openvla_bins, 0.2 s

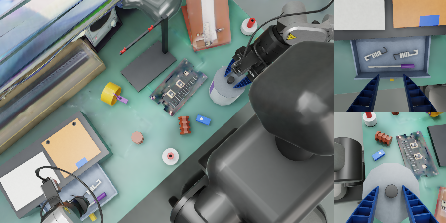R 226 -111 1090, -47 47 75, -57 -81 15, 45. L -300 303 1015, -10 6 99, 81 -58 12, 45. Camera 1202, 0 -19 -98

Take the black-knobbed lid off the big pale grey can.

128 127 128 128 128 128 0 128 128 128 128 128 128 112
